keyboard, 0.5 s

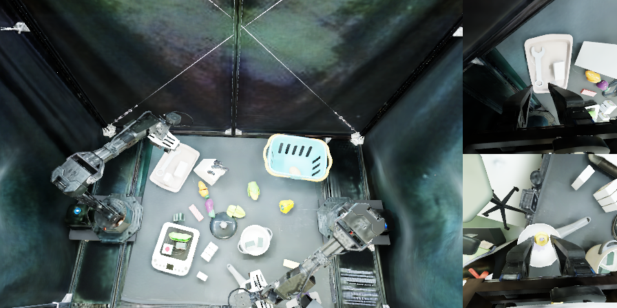R 77 1189 -44, -44 89 -12, -27 0 96, 33. L -270 1121 518, 0 100 0, 87 0 -50, 32. Camera 1248, 1 91 41, 100 -1 0

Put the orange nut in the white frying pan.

R> s1 x33 L> x1
